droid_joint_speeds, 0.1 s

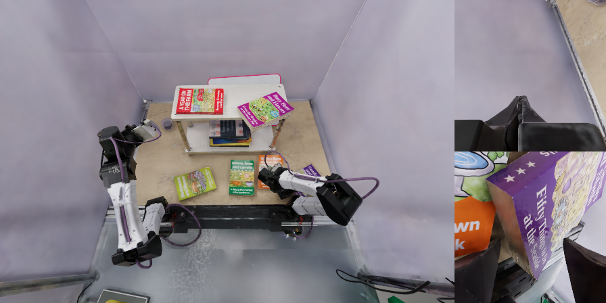R joints 44 70 23 -56 41 25, 112 -336 38, 31 -60 -74, 27 -69 67, 70. L joints 16 44 66 -42 3 65, 246 401 354, 90 22 -37, -23 -50 -84, 0. Camera -176 -3 952, 49 1 -87, 0 -100 -1

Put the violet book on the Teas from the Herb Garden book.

[0.22, 0.15, 0.07, -0.21, 0.04, 0.27, 0.24, 0.00, 0.00, 0.00, 0.00, 0.00, 0.00, 1.00]
